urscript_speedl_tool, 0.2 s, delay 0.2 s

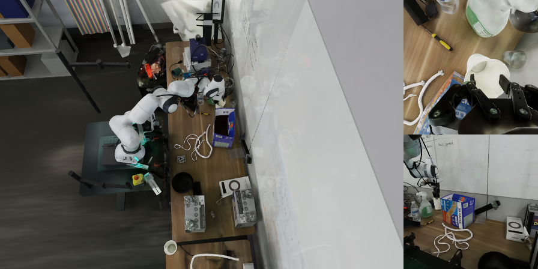R 142 1855 1243, 11 99 7, 85 -13 51, 55. Camera 2053, -1 89 45, 100 1 0

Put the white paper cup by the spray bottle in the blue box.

speedl(in_tool([-0.019, -0.012, -0.229, 0.07, 0.03, -0.72]), a=5)
rq_move(94)
